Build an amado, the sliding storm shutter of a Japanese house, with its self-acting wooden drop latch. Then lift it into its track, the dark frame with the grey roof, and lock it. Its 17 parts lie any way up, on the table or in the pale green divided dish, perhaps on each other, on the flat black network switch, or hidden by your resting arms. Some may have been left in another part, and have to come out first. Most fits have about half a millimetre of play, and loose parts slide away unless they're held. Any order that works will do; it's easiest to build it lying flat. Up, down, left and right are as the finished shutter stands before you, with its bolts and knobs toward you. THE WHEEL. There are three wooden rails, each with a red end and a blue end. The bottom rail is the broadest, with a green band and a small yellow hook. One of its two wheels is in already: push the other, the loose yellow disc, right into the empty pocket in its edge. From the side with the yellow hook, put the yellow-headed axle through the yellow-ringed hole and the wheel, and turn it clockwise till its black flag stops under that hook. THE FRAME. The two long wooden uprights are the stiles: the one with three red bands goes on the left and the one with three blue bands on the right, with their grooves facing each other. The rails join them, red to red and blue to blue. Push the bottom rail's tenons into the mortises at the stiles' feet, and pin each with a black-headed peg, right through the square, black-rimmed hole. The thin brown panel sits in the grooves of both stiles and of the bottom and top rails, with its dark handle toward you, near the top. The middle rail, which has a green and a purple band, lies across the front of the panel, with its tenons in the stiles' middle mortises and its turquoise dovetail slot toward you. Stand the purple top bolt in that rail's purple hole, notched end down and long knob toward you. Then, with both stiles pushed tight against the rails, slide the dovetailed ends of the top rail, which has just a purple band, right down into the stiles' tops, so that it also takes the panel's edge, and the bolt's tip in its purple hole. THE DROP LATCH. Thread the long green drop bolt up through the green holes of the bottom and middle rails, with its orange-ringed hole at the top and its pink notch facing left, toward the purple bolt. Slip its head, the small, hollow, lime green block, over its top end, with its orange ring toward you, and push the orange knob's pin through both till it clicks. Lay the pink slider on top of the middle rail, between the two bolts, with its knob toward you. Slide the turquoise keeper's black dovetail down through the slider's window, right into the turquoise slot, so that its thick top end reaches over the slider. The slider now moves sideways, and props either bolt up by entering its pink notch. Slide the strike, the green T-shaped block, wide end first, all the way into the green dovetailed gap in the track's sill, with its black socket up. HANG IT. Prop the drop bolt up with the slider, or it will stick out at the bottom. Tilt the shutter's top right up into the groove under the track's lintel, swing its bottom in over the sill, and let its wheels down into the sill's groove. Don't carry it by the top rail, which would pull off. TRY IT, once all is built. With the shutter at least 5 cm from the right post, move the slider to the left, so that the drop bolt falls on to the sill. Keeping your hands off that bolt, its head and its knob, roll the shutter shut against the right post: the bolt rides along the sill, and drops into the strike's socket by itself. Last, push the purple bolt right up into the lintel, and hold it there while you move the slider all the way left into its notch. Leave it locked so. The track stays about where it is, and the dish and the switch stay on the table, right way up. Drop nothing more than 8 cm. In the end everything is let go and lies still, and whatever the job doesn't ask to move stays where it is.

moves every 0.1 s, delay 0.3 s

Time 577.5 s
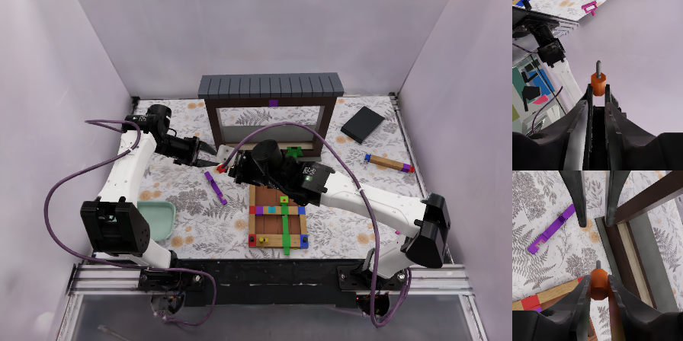C559 R480673356427545552531454583016 L470675360578563507529455584018

R500502499
R500502499
R500502499
R500502500
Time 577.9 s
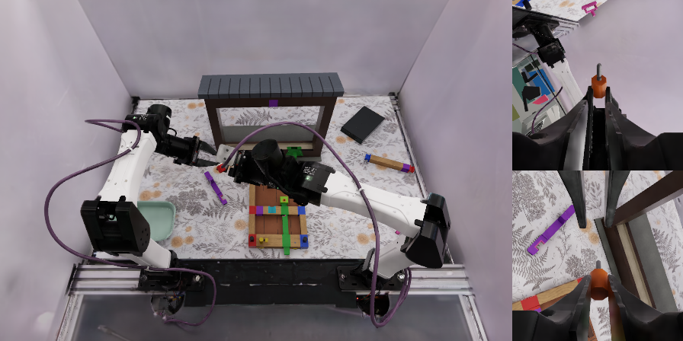C559 R480672356427545552531454583016 L470675360577563508529455584018

R500502499
hold
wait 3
R517509502488507494490
R533518505477513487490
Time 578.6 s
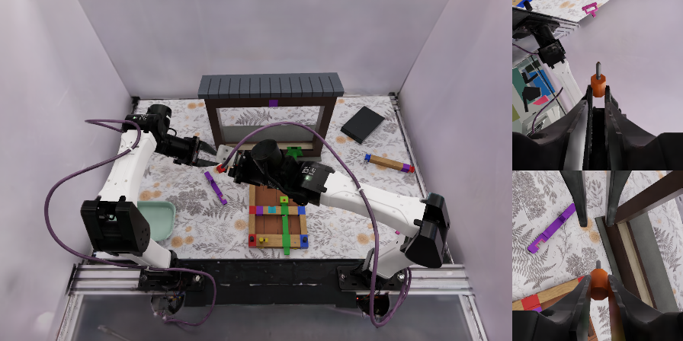C559 R480673356428546552530454583016 L470675360577563508529455584018

R548532507466521482490
R559549508460526479490
R565569502457528477490
R565580496455529476490
R558575492459527479490
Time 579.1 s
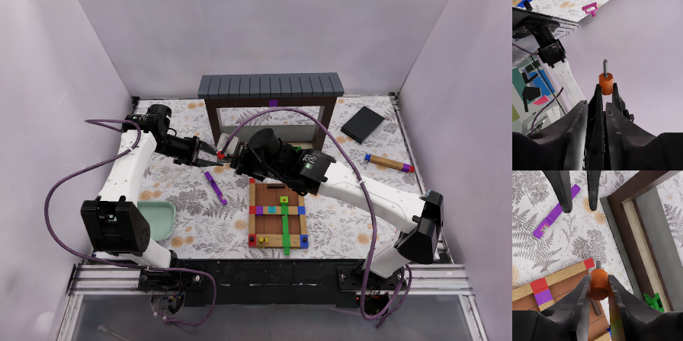C559 R485673359437559551537465586016 L470675360577563508529455584018

R550565492465525483490
R540552491472521488490
R533543491478518491490
R524538491483513493490
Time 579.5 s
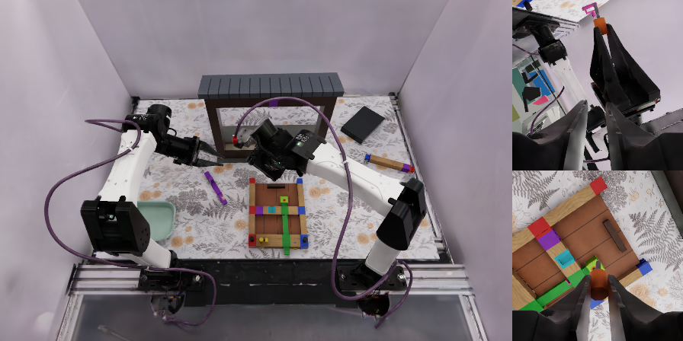C559 R502694362466587537556487582016 L470675360577563508529455584018

R520540490487509494490
R515540490490506495490
R511539491493504497490
R507536496495503499490
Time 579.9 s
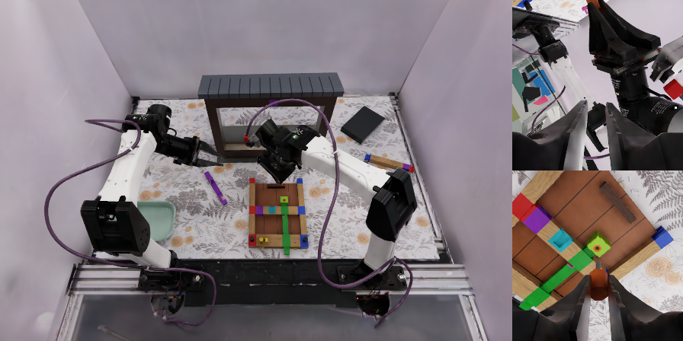C559 R509705363478594526568496573016 L470675360577563508529455584018

R505536498497502499490
R504527499497501499490
R505519499
R505512499
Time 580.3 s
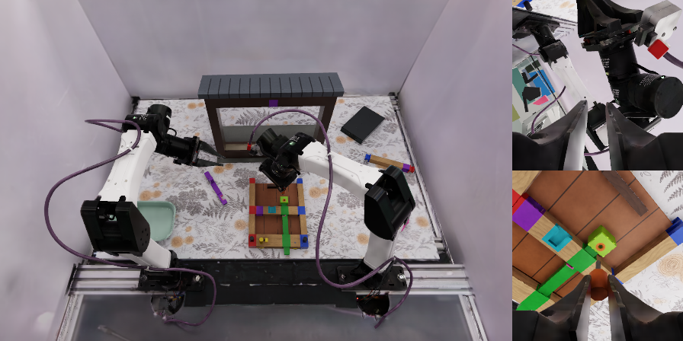C559 R512714360481596521570498571016 L470675360577563508529455584018

R506509498
R508509497497501499490
R508509496497501499490
R508509496497501499490
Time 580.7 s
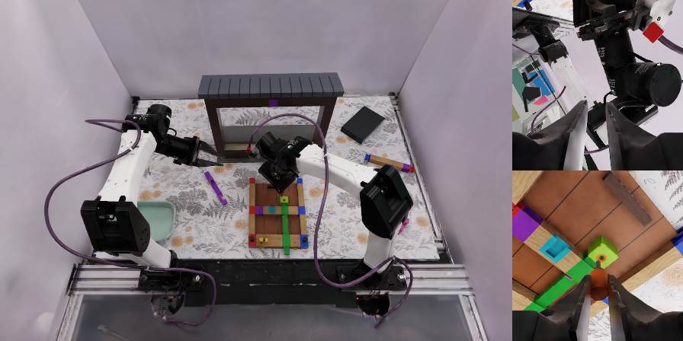C559 R511718361481596521570498571016 L470675360577563508529455584018

R505505497
R502501498
hold
hold
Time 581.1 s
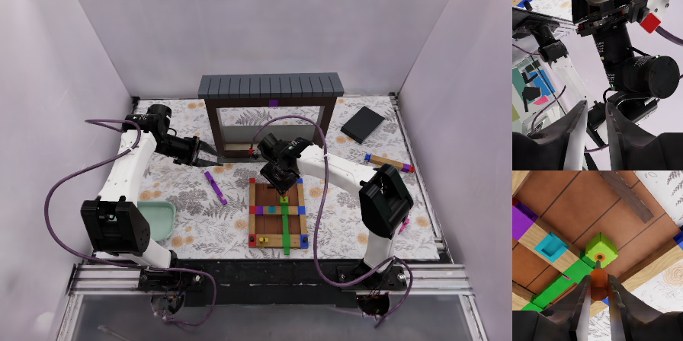C559 R513720360482596519571499570016 L470675360577563508529455584018

hold
hold
R500498500
R500499501
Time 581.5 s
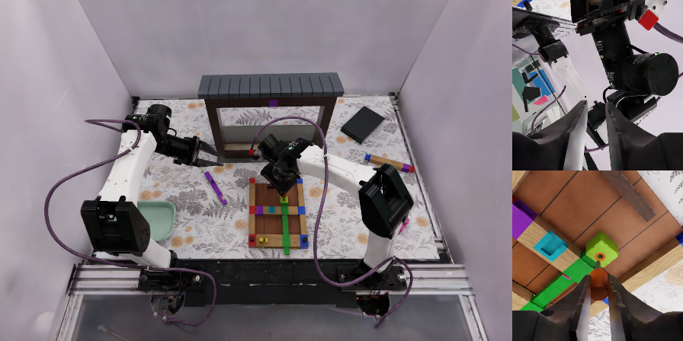C559 R513721360482597519571500570016 L470675360577563508529455584018

R500500501
R500502502
R501503502502500500490
R500502502
hold
R499498502
R499498502
R500498501
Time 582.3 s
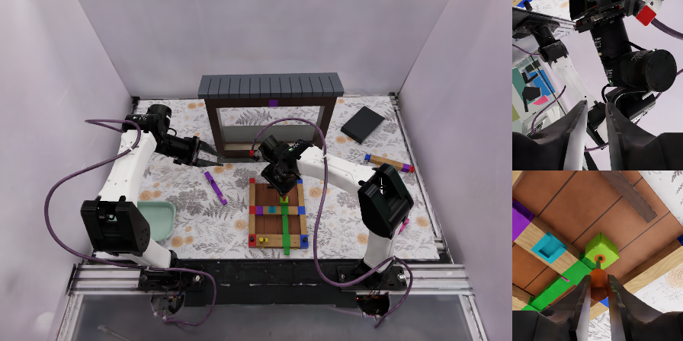C559 R513722360482597518571500570016 L470675360577563508529455584018

R500498501
R500498500
R500498500
R500498500
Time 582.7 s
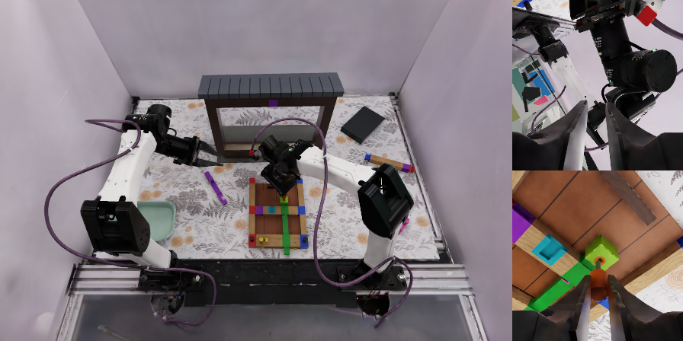C559 R513722360482596519571500570016 L470675360577563508529455584018

R501498501
R501498501
R501498501
R500498500
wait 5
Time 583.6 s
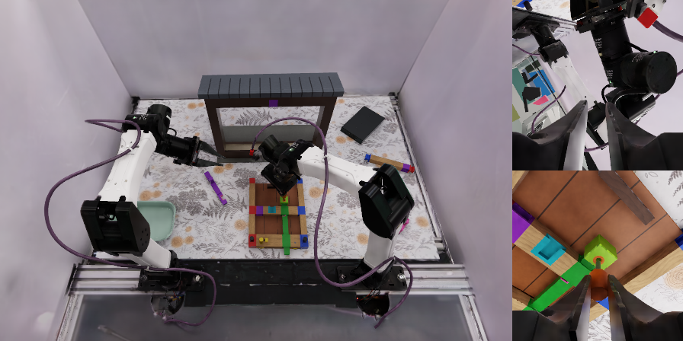C559 R513721361482596520571499570016 L470675360577563508529455584018

hold
R500502500
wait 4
R500502500500499500490
R500503500
R500503500
R499502500
hold
hold
hold
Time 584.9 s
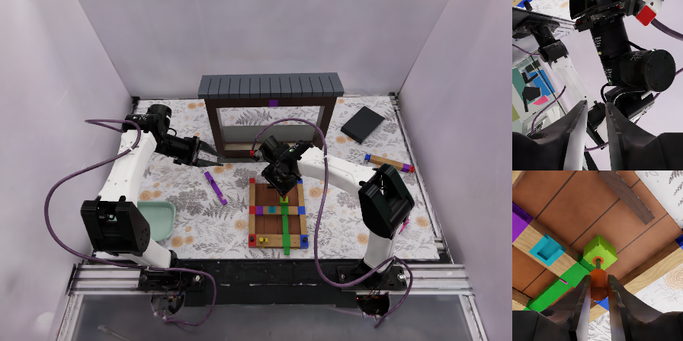C559 R513722360482596520571499570016 L470675360577563508529455584018

hold
R500502500
R500502500
R500502500
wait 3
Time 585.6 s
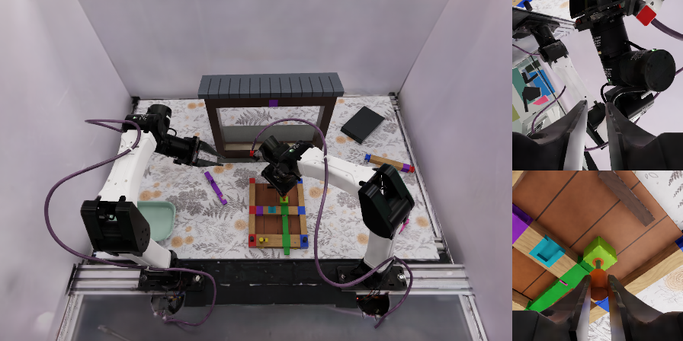C559 R513722361481596520571499570016 L470675360577563508529455584018

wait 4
R500502499
R500503500
R500503500
R499502500
hold
hold
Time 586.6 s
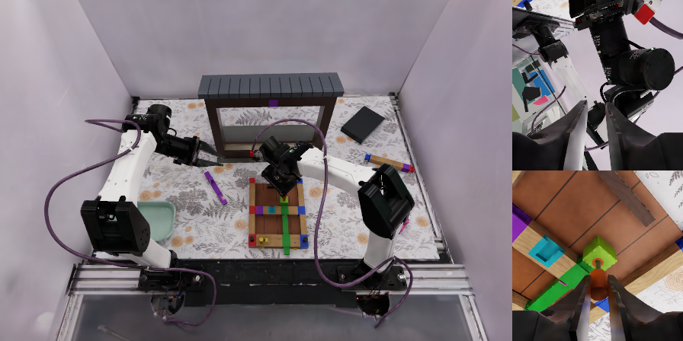C559 R513723361482596520571499571016 L470675360577563508529455584018

hold
R500502500499501500490
R500503499
R499503499
R499503498
R499503499
R499503499
R499503500
R499502500
R500502500
R499502500
R499502499
R499502499
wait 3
R500502500
R499503500
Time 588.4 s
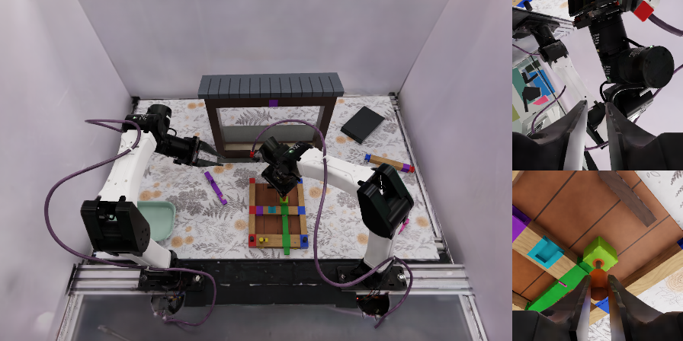C559 R513724360482596520571499570015 L470675360577563508529455584018

R499503500
R499502500
hold
hold
hold
R500501500500501500490
R500502501
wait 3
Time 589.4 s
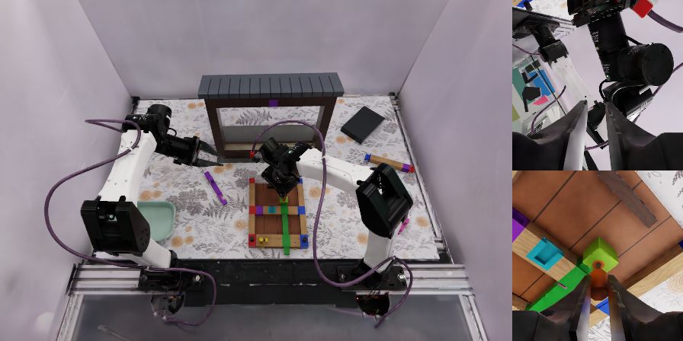C559 R513724360482596519572499570015 L470675360577563508529455584018

hold
R500502501
R501503501
R501502501
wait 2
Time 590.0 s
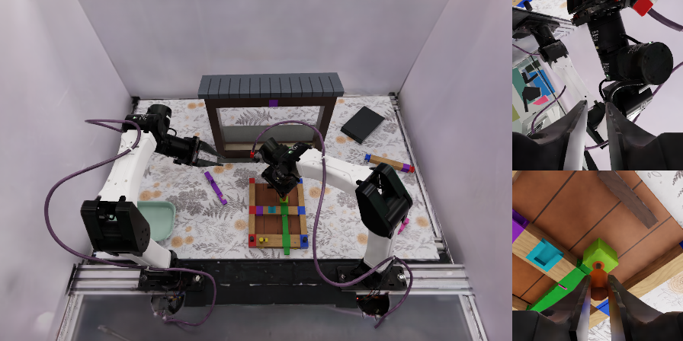C559 R513725360483597519572499569015 L470675360577563508529455584018

hold
R500501500
R500503500
R500503500
R500502501
R500503500
R500503500
R500503500
R500503501
R500503501
R500503500
R500501500
R500499500
R500497501
R500496501
R500494501501500501490
R499492501
R499492501
R499492501
R499492501
R499492501
R499492501
R499492501
R499492501
R499493501
R499493501
R499493501
R499494501
R499495500
R499496500
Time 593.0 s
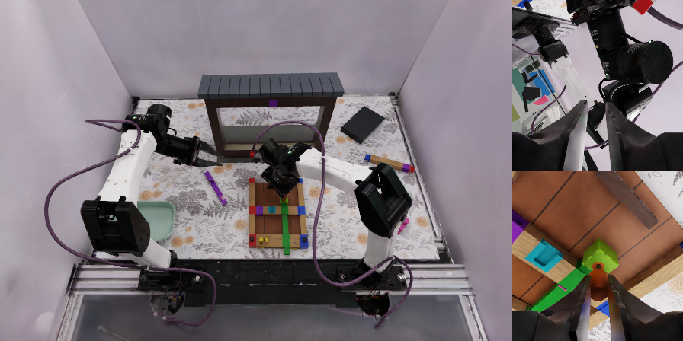C559 R513725360483597519572499569015 L470675360577563508529455584018

R499496500
R500497501
hold
hold
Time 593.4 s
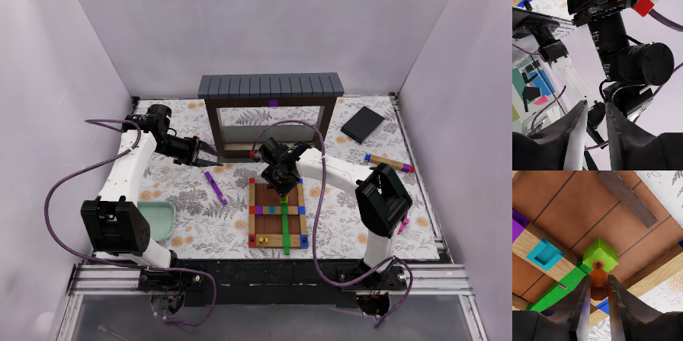C559 R513724360482596520572499569015 L470675360577563508529455584018

R500502499
R500502499
R500502500
R501502500
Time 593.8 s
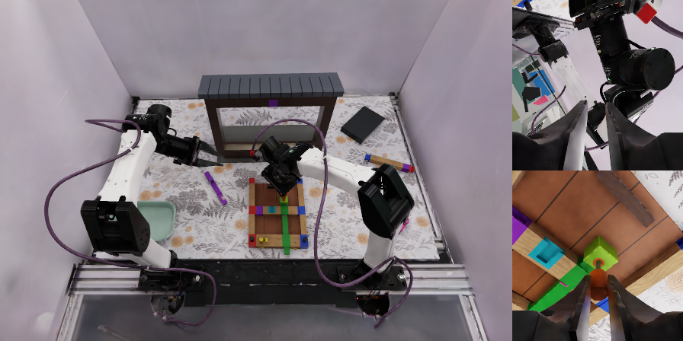C559 R513723361481596520572499569015 L470675360577563508529455584018

R501502500
R500502499
R500502499
R500502500
R501504500
R500506499499500499490
R500506499
R500506499
R501506499
R501506499
R501506499
R501506499
R501506499
R501505499
R501505499
R501505499
R501505499
R501505499
R501505499
R500503499
hold
R500497500
R501497500
R501497500
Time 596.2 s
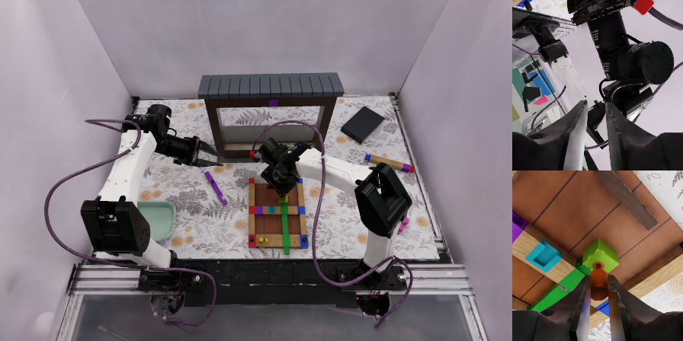C559 R513725361483596520572499569015 L470675360577563508529455584018

R500497500
R500497499
R500498499
R500498500
R500498500
R501498500
R500498500
R500499500
R499500499
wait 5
R500502500
hold
hold
hold
hold
R500502500
R501503501
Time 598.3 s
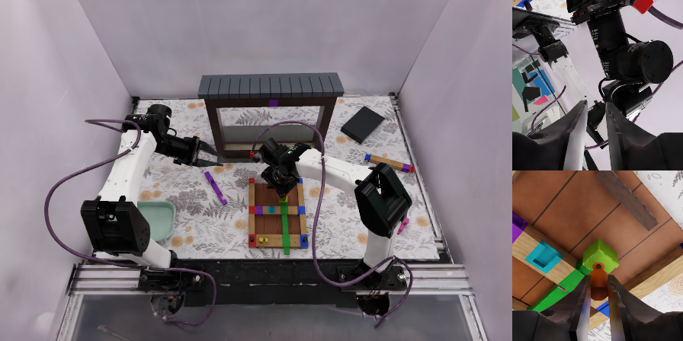C559 R513725361482596520572499569015 L470675360577563508529455584018

R501503501
R501503501
R500503501
R500503501
R500502501
R500503500
R500503500
R500502500
R500501500
R500499500
R500497500
R500496500
R500494500
R500492500
R500492500
R500492500
R500492500
R500492500
R501493500
R500493501
R500495501
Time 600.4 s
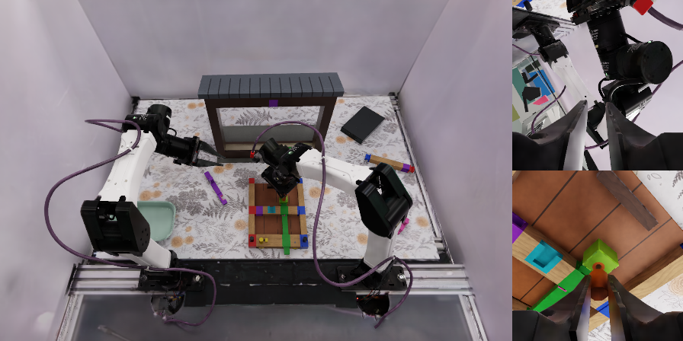C559 R513725361482596520572499569015 L470675360577563508529455584018

R499496501
hold
hold
hold
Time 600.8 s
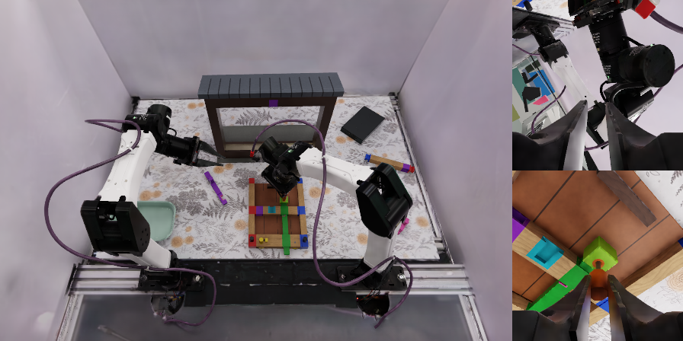C559 R513724360483597519572499569015 L470675360577563508529455584018

hold
R499501499
R499502498
R499503498
R500503499
R501503499
R501503499
R501503499
R501503499
R501502499
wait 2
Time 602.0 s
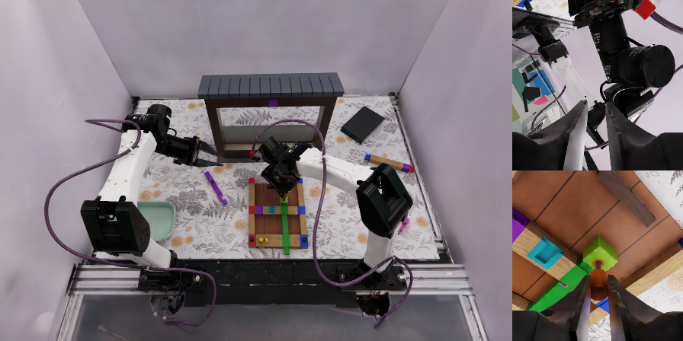C559 R513724360483597520572499569015 L470675360577563508529455584018

hold
hold
hold
hold
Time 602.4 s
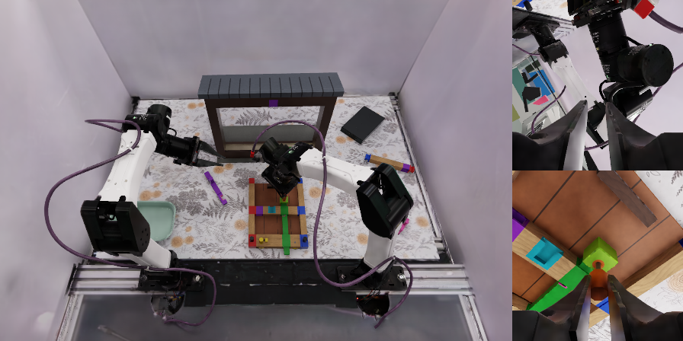C559 R513724360482596520572499569015 L470675360577563508529455584018

R500501499
R499502498
R499502498
R499502499
R498501499
R498501499
R498501499
R498501499
R498501499
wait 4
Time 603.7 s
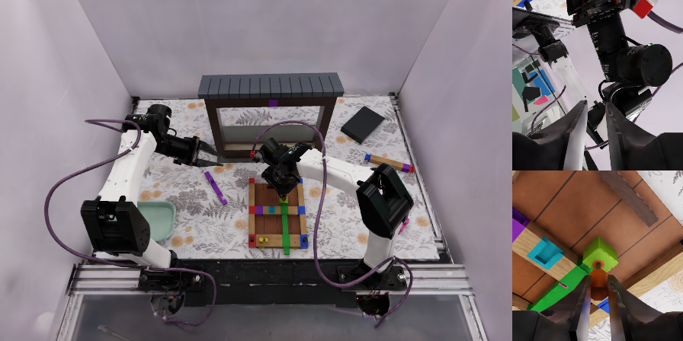C559 R513724360482596520572499569015 L470675360577563508529455584018

R500502500
R500503499499499500490
R500503499
R500503500
R500503500
R500503500
R500503500
R500503500
R500503500
R500503500
R500503500
R500503500
R500502500
R500502500
R500502500
R500502500
R500502499
hold
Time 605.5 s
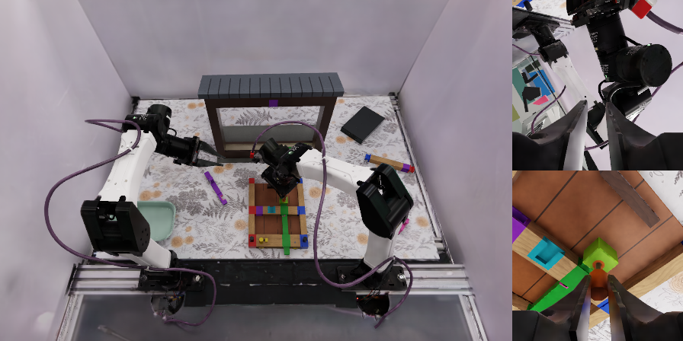C559 R513724360482596520572499570015 L470675360577563508529455584018

hold
hold
hold
R500500500
R501501501
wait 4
R500502500
R501503501500501500490
R500503501
R500502501
hold
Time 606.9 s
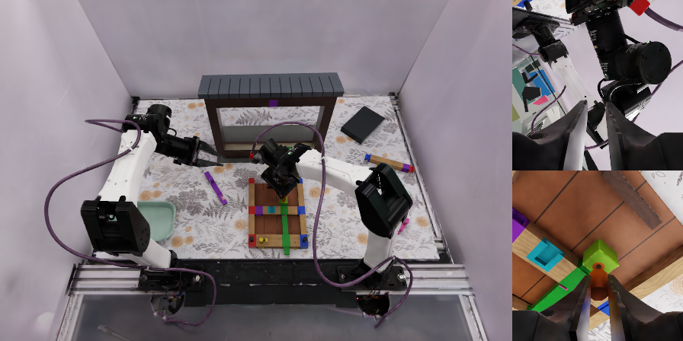C559 R513725360482596519571499570015 L470675360577563508529455584018

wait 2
R501501502
R501501502
R501501502
R501501502
R501501502
R500500502
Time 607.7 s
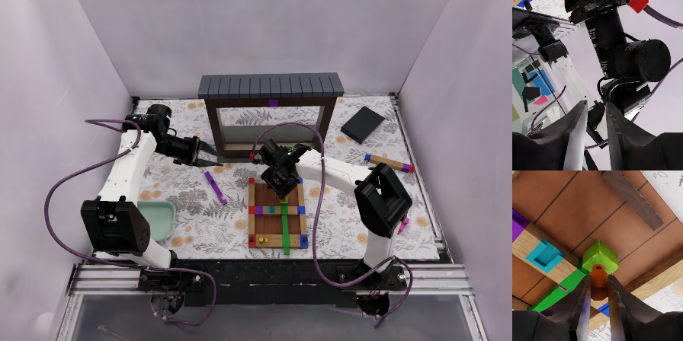C559 R513726360482597519571500570015 L470675360577563508529455584018

R500499502
R500498502
R500498502
R500498502
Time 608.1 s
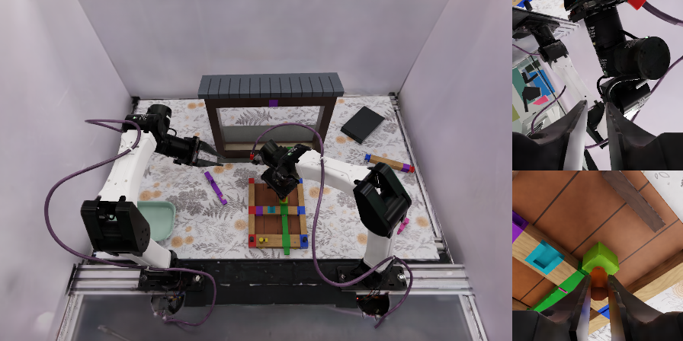C559 R513727360482597518572500570015 L470675360577563508529455584018

R501498502
R500498502
R500498502
R500498501
R500498501
R500498501
R500498501
R500498501
R500498501
R500498501
R500498501
R500498501
R500498501
hold
hold
hold
hold
R500501500
R499503500500499499490
R499503500
R499503500
R500503500
R500503500
R500503500
R499503500
R500503500
R500502500
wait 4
R500501499500499501490
hold
hold
hold
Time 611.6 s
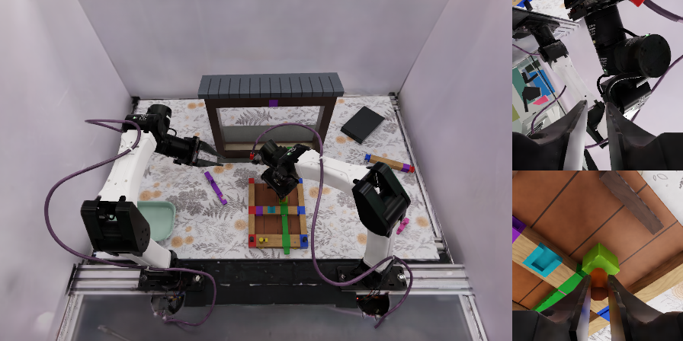C559 R513727360482597519572500570015 L470675360577563508529455584018

hold
hold
hold
hold
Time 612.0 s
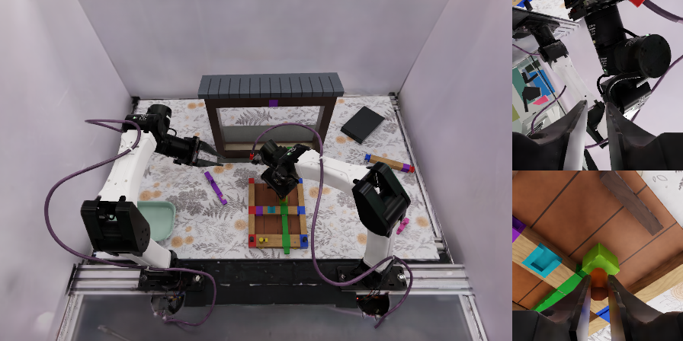C559 R513727360482597519571499570015 L470675360577563508529455584018

hold
hold
R500498499
R500498499
R500498499
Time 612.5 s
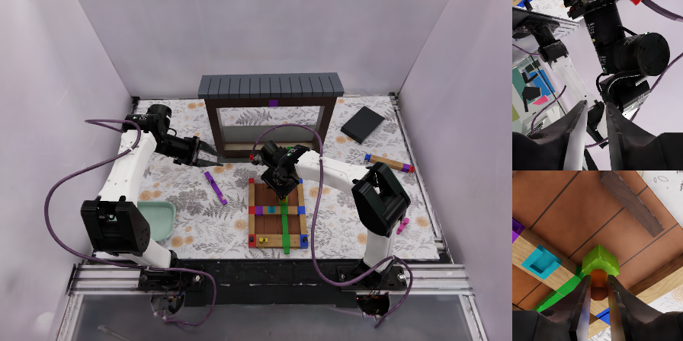C559 R513728360482597519571499570015 L470675360577563508529455584018

R500498499
R500498499
R500498499
R500498499
R500498499
R500498499
R500498499
R500498499
R500498499
R500498499
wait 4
R500498501
R500498502
R500499502
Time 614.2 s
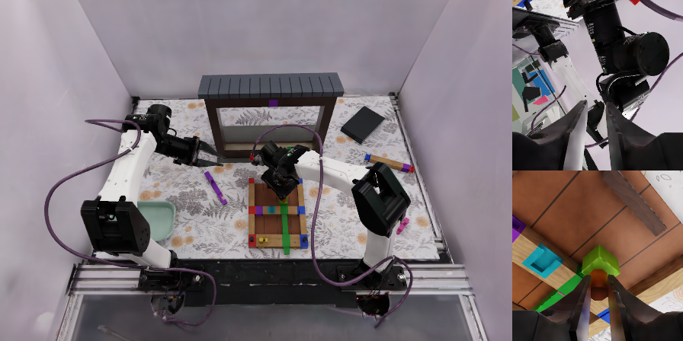C559 R513728360482597518571500570015 L470675360577563508529455584018

R500499502
R502502500500500499490
R503506498499500498490
R505510496498500497490
R507513494497500496490
R509516493496500495490
R511520491495500494490
R512523489494500493490
R513525488493500492490
R513526488493500492490
R515528487493500492490
R516530486492500491490
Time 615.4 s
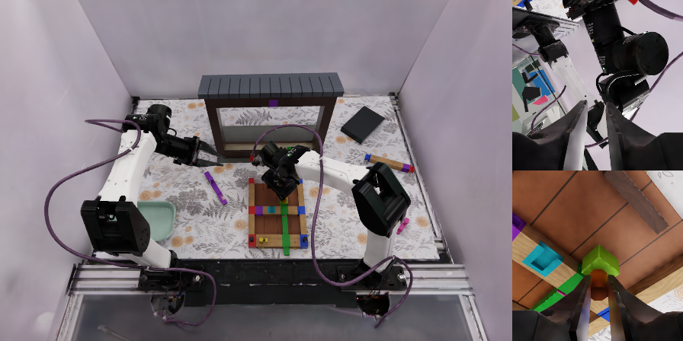C559 R513728359482597517571500570015 L470675360577563508529455584018

R517532485491500490490
R517532485491500490490
R517532485491500490490
R517532485491500490490
R517532485491500490490
R517532485491500490490
R517532485491500490490
R517532485491500490490
R517532485491500490490
R517532485491500490490
R517532485491500490490
R519535483490500489490
R521537481489500489490
R522539480489500488490
R524541478488500487490
R524542477488500487490
R526544476487500486490
R527546474486500485490
R528548474486500485490
R528547474486500485490
R528547475486500485490
R528547474486500485490
R528547474486500485490
R527547474486500485490
R527547474486500485490
R527547475486500485490
R527547475486500485490
R528547475486501485490
R527547475486500485490
R522538480489500488490
R517529484491500491490
R512520489494500494490
R508512493496500496490
R503504498499500498490
R499496502501500501490
R499496505
R499495508
R499496507
R499498510
R500500512
R500501512
R500503510
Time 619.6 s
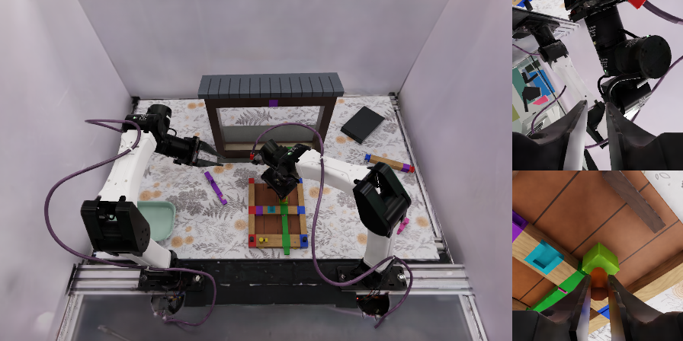C559 R513727360482597518571501570015 L470675360577563508529455584018

R500507507
R500508505
R500508504
R500508504
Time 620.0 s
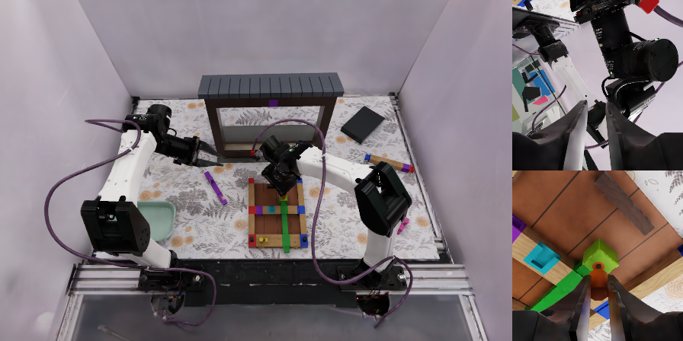C559 R513725362480596519571501570015 L470675360577563508529455584018

R500508503
R500507502
R500506501
R500506501
